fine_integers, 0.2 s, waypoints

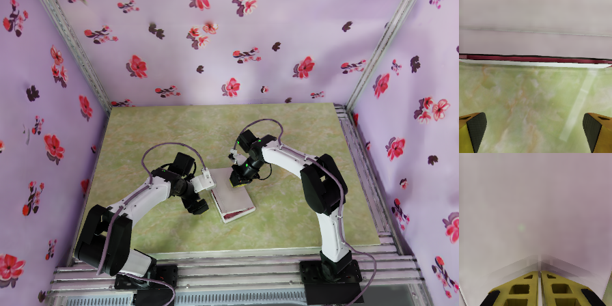R 308 5 67, -19 50 -84, 33 -78 -54, 0. L 255 131 82, 14 -40 -90, -91 -40 4, 79. Camera -150 43 986, 55 -2 -84, -3 -100 1
30804,465,6654,-25284,-5077,1285,0,25461,13095,8170,23755,-15331,5066,7944

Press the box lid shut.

30220,1479,5474,-25051,-4963,1559,0,25420,13255,8093,23910,-15500,5204,8023
